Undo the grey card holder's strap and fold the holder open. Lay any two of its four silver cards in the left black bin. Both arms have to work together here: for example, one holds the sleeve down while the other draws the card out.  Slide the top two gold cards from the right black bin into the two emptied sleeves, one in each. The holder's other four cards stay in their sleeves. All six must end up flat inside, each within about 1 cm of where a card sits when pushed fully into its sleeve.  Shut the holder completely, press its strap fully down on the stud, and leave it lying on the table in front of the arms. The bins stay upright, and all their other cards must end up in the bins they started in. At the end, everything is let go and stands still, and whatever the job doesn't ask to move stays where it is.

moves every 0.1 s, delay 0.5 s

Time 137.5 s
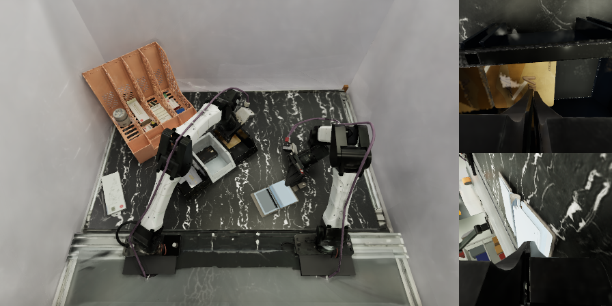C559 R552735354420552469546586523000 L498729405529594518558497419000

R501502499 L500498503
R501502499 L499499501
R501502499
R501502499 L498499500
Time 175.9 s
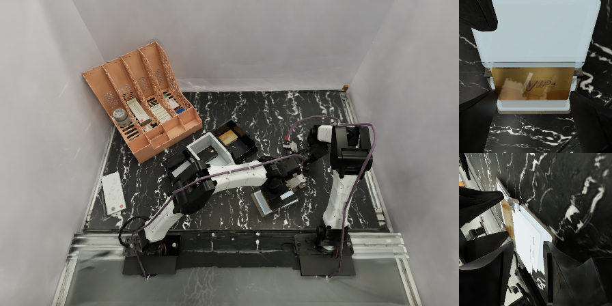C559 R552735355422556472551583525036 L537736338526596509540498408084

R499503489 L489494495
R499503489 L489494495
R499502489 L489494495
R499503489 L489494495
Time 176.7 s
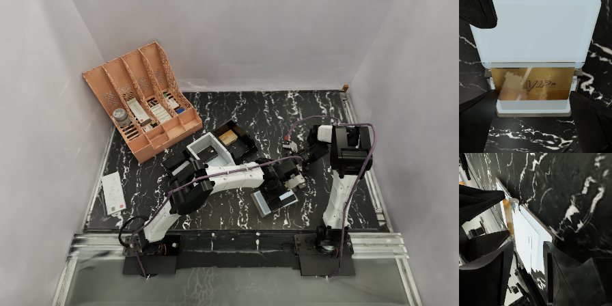C559 R552735355422556472551583525036 L537736338529595511540498408084

R499502489 L489497495499500504500
R499502489 L489499496498500505500
R499502489 L489500496498500505500
R499503489 L490500497498500504500
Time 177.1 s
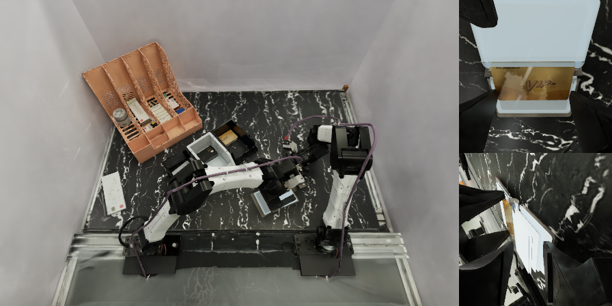C559 R552735355422556472551583525036 L537735338531594512540498408084

R499503489 L492501496499500504500
R499502489 L493502497499500503500
R499502489 L495503498
R499502489 L496503500
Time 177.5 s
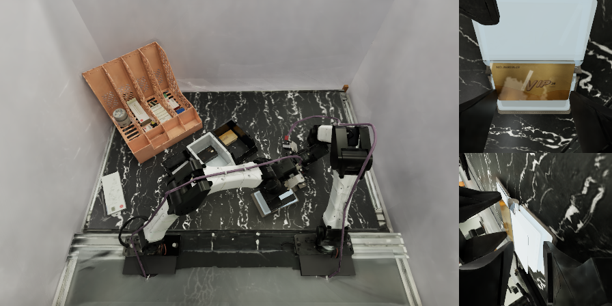C559 R552735355422556472551583525036 L536734338531594511540498408084

R499502489 L498503500
R499503489 L499503500
R499502489 L499502500
R499502489 L500502500
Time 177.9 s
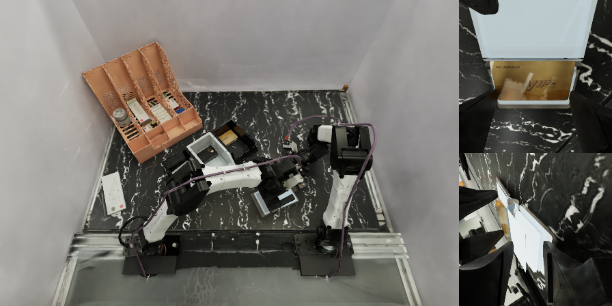C559 R552735355422556472551583525036 L535734338529595511540498408084

R499502489 L500502500
R499503489 L500502500
R499503489 L500502500
R499502489 L500502500
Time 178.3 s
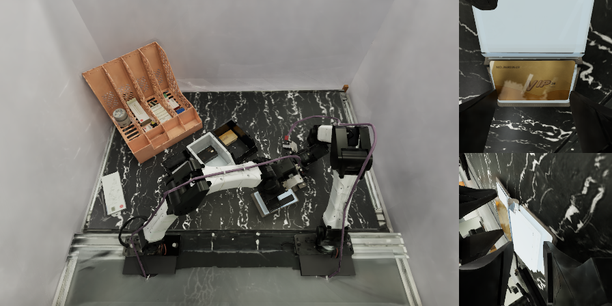C559 R552735355422556472551583525036 L534734337528595510540498408084

R499502489 L500502500
R499502489 L500502500
R499503489 L500502500
R497502488 L500502500
R495502487
R493502486 L500502500
R491503485
R489503484
R487502484498498501500
R484502483497498501500
R483503482497498502500
R484503482496498502500
R485503482496499503500
R485503482495499504500
R486503482495499504500
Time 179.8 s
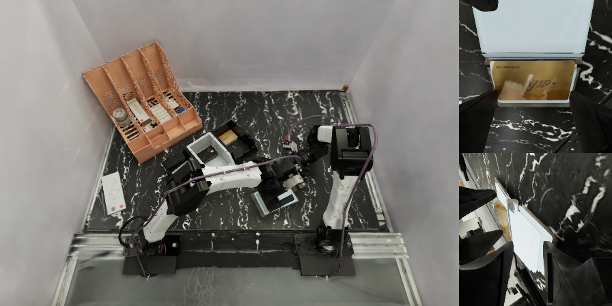C559 R551735355423558473552581526036 L534734337528595510540498408084

R486503482495499504500
R486503482495498504500
R486503482495498504500
R486503482495498504500
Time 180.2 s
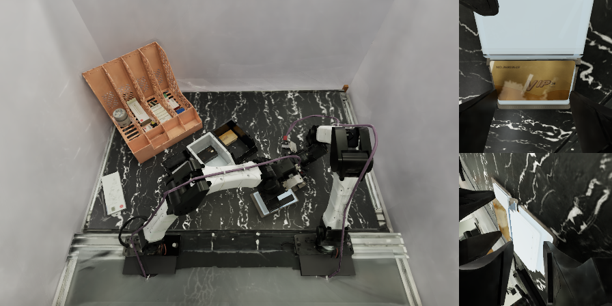C559 R551735355424559474553580527036 L534734337528595510540498408084

R486503482495498504500
R486503482495498504500
R486503482495498504500
R486503482495498504500
R486503482495499504500
R486503482495498504500
R486503482495498504500
R500500500500500500500
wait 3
L501501500
L502501501
L503501501
L505500502
L505497502
L506495502
L506492502
L506492502
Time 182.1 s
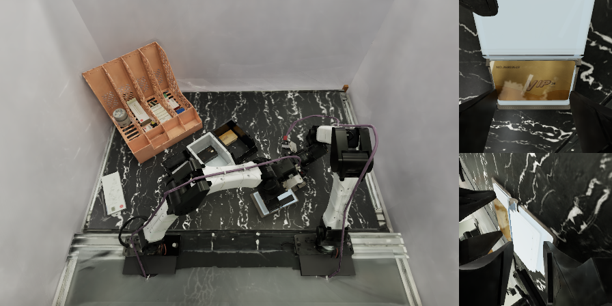C559 R551735355424560474553580527036 L534735337528596510540498408084

L506492503
L506492503
L506492502
L504494501
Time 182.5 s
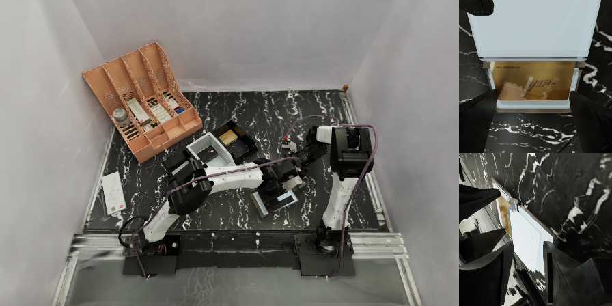C559 R551735355424560474553580527036 L534736337527596510540498408084

L503496501
L503496502
L503497501
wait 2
L498502500
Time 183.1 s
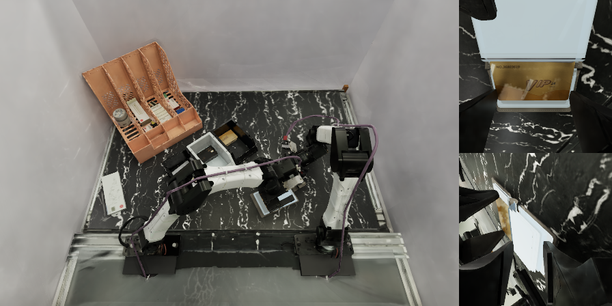C559 R551735355424560474553580527036 L535735338527596510540498408084

L498502500
L500500500
hold
hold
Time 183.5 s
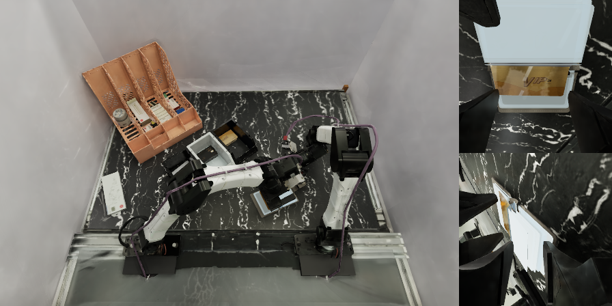C559 R551735355424560474553580527036 L536734338529595511540498408081

hold
L498502500
L498502500
L496500499501501498514
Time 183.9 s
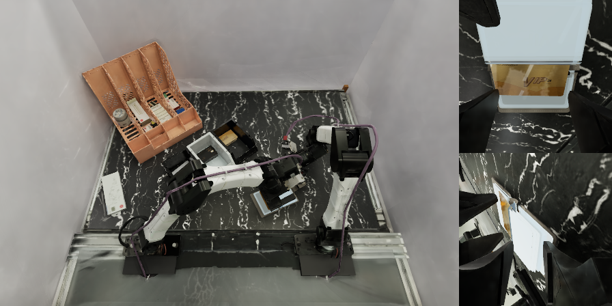C559 R551735355424560474553580527036 L536734338529595511540498408081

L495499498502501495511
L494498498503502493508
L494492498505502490500
L497488499506503488500
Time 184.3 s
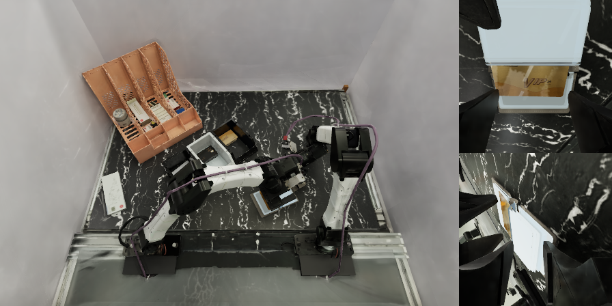C559 R551735355424560474553580527036 L536734338529595511540498408083

L499490500506503487500
L502493502505503489500
L504496502504503491500
L505497502503503494500
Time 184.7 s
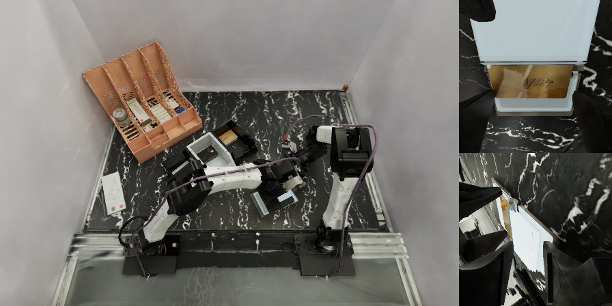C559 R551735355424560474553580527036 L534736337530595511540498408092

L504498501503503495500
L502499500502503496500
R498500499 L500500500502503497500
L499501500502503497500
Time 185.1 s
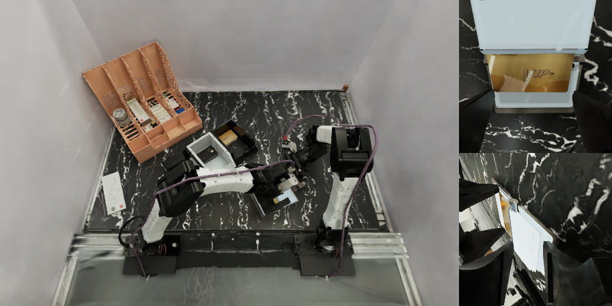C559 R551735355424560474553580527036 L533736337537592514540498408092

L499502499501503498500
R498500499 L499503499501503498500
R498500499 L498503499501503498500
L498503499501503498500
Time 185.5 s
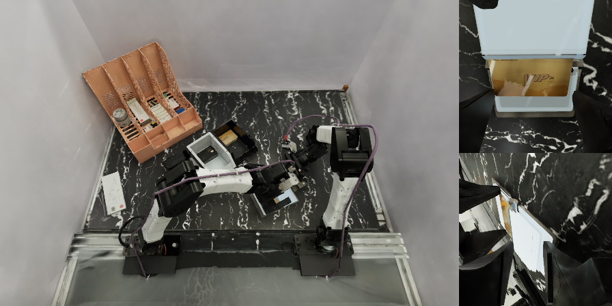C559 R551735355424560474553580527036 L534736338539591515540498408092

R498500499 L498503499501503498500
R498500499 L497503498501503499500
R498500499 L497503498501503499500
R498500499 L497503498
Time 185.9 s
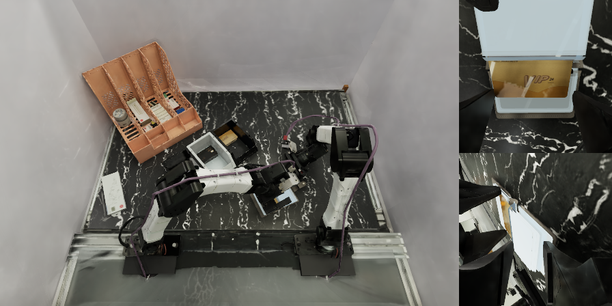C559 R551735355424560474553580527036 L534736338540590516540498408092

L497503498
R498500499 L497503498
L498503498
R498500499 L498503499
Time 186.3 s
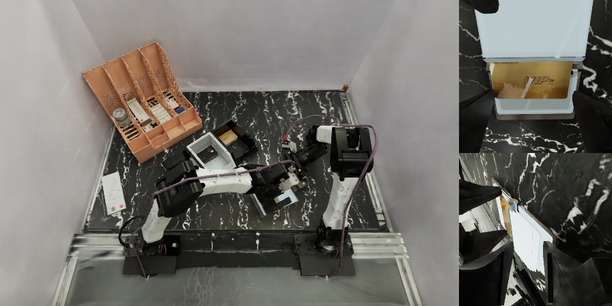C559 R551735355424560474553580527036 L535736338541590516539498408092

L498503499
R498500499 L498502499
R498500499 L498502499
R498500499 L498502499
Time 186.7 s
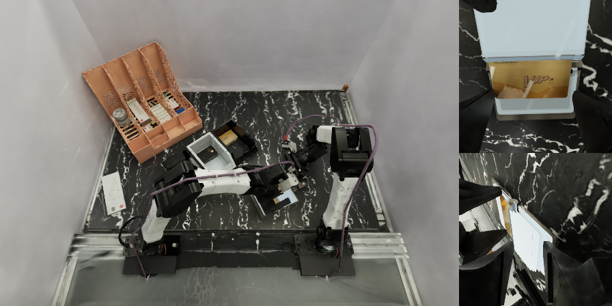C559 R551735355424560474553580527036 L534736338542589516537499407092

L498502499
L498502499
L498502499
R498500499 L498502499
R498500499 L498500500499497501500
R498500499 L498499500499494501500
R498500499 L498500500499494501500
R498500499 L498501500499494501500
R498500499 L498502501499494501500
L498503501499494501500
R498500499 L498503501499494501500
L498502501499494501500
R498500499 L498503501499494501500
R498500499 L498503501499495501500
R498500499 L498503501499495501500
R498500499 L498503500499497501500
R498500499 L498503500
R498500499 L498503499
R498500499 L497503499
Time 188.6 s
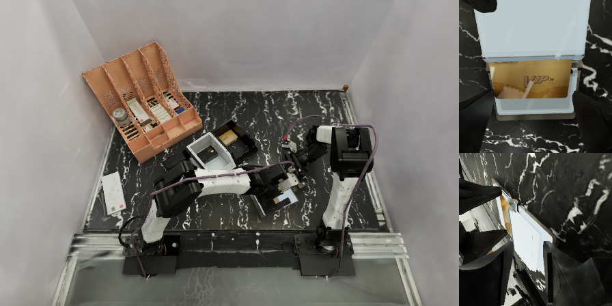C559 R551735355424560474553580527036 L535736338542589517539499408092

R498500499 L498503499
R498500499 L497503499
R498500499 L498502499
R498500499 L498502499
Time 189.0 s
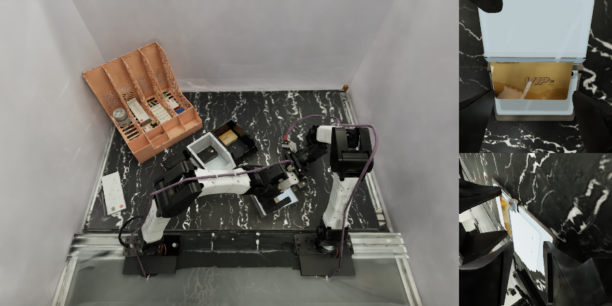C559 R551735355424560474553580527036 L535736338542589517541498409092

R498500499 L497502500500500502495
R498500499 L497502501500500502495
R498500499 L497502501500500502494
R498500499 L498501500500501501494
R498500499 L498501499499501501495
R498500499 L499501499499501500494
R498500499 L499501499499501500495
R498500499 L499501499499501500495
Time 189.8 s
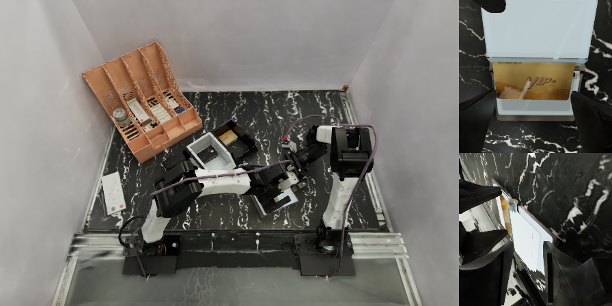C559 R551735355424560474553580527036 L535736339542589518542499409087

R498500499 L499501499499501500507
R498500499 L499501499
R498500499
R498500499
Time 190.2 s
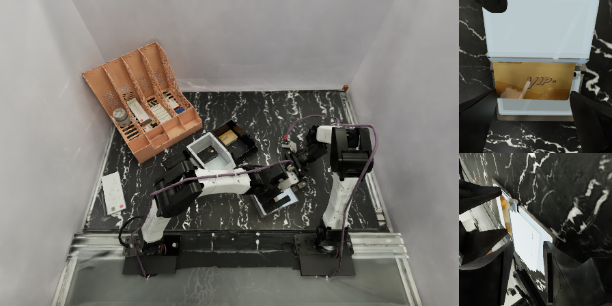C559 R551735355424560474553580527036 L534736339542589519542499409085

R498500499
R498500499
R498500499
R498500499
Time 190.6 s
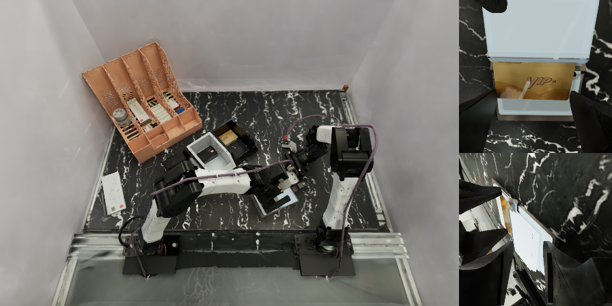C559 R551735355424560474553580527036 L534736339542589518542499409085

R498500499
R498500499 L499501499
R498500499
R498500498
R498500499 L499499499
R498500499 L499498499
R498500499 L499498499
R498500499 L497497498
R498500499 L495496497
R498500499 L493496496
R498500499 L492495495
R498500499 L492495495499500501500
R498500498 L492494494499500502500
R498500499 L492493494498499503500
R498500499 L493493493498499504500
R498500498 L493493493497499505500
R498500499 L494492492497499506500
R499500498 L498492495498499503500
R498500498 L500492496
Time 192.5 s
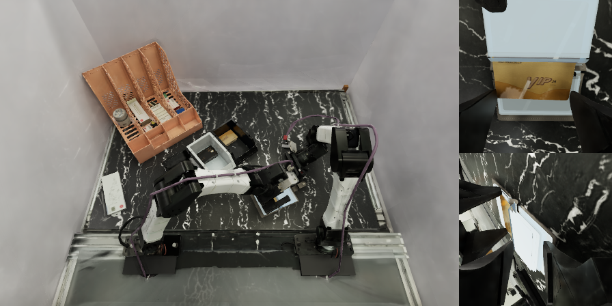C559 R551735355424560474553580527036 L534736339542589518542499409085

R498500498 L501492498
R498500498 L501492498
R499500498 L502492498
R498500498 L503492499
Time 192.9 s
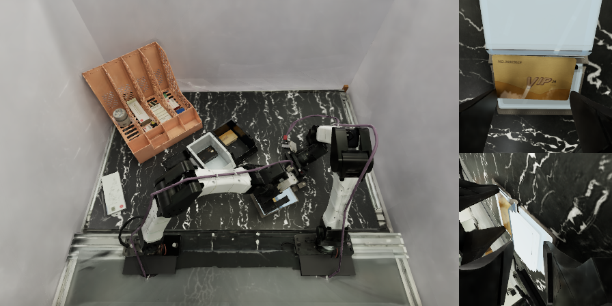C559 R551735356424560474553580527036 L532736338537592516542499409085

R498500498 L505492499
R498500498 L506492500501500497500
R499500498 L507492501502500497500
R498500498 L506493501502500497500
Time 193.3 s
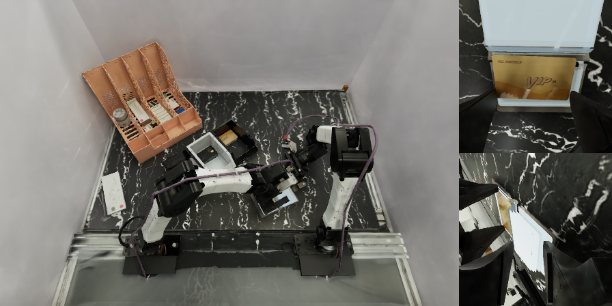C559 R551735356424560474553580527036 L531736337535592516543499410085

R498500498 L507492501502500497500
R498500498 L507493501502500497500
R498500498 L507493501502501497500
R498500498 L507493501501501496500
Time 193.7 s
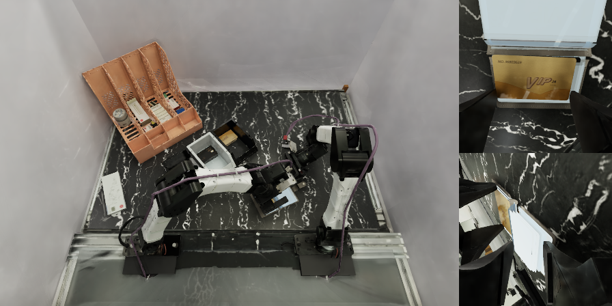C559 R551735356424560474553580528036 L530736337533593515544499410085

R499500498 L507493502501501496500
R498500498 L506493505501500496500
R498500498 L505494506502500497500
R499500498 L505494506502500497500
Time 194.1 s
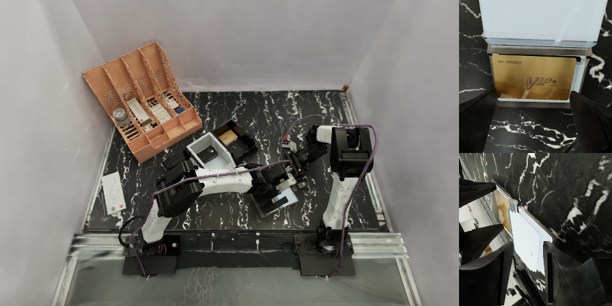C559 R551735356424560474553580528036 L530736336533593516544499410085

R499500498 L505494506502500497500
R498500498 L505495505502500497500
R498500498 L505496504502500497500
R498500498 L504497504
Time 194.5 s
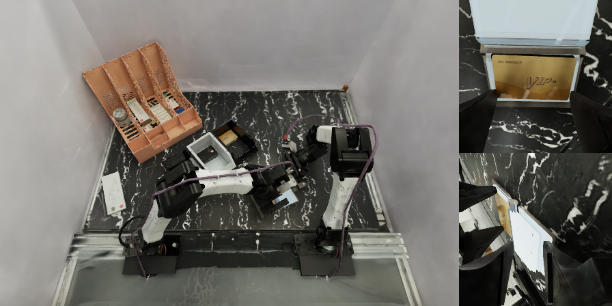C559 R551735356424560474553580528036 L531736335533593515543499410085

R499500498 L502498503
R498500498 L500500502
R498500498 L499500502
R498500498 L498501501
R499500498 L498501501
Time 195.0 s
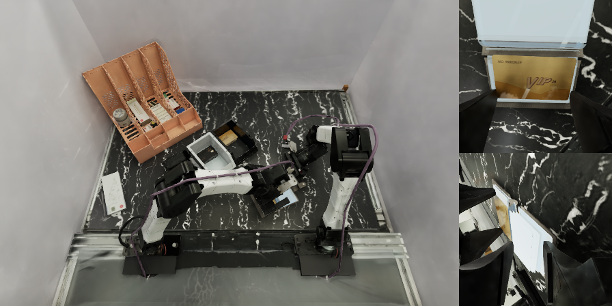C559 R551735356424560474553580528036 L532735336536592516543499410085

R498500498 L498501501
R498500498 L499501502499498502500
R498500498 L501501503499497503500
R499500498 L502500504499497503500
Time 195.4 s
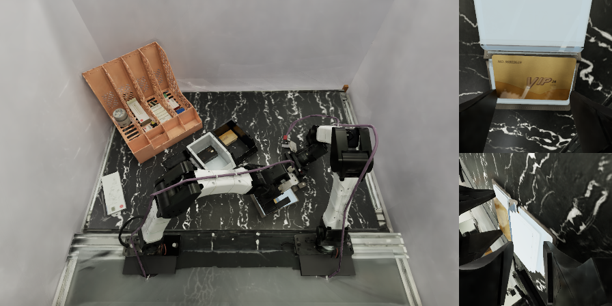C559 R551735356424560474553580528036 L533735336537592516543499410085

R498500498 L502503503499498503500
R498500498 L497511500498498505500
R498500498 L493516498497498506500
R499500498 L492516498497498507500
R498500498 L492516498497498506500
R498500498 L493516498497498506500
R498500498 L493517498497498506500
